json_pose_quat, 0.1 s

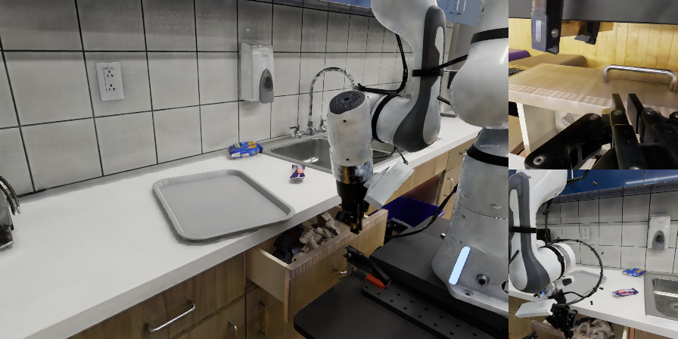R 268 -37 -10, 5 -33 -94, -4 94 -34, 12. Camera -122 649 397, 71 -63 -32, -67 -75 0
{"arm": {"position": [0.268, -0.037, -0.010], "rotation": [0.023, -0.025, 0.985, -0.170], "gripper": 0.012}}

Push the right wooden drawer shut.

{"arm": {"position": [0.272, -0.039, -0.050], "rotation": [0.041, -0.024, 0.984, -0.171], "gripper": 0.000}}
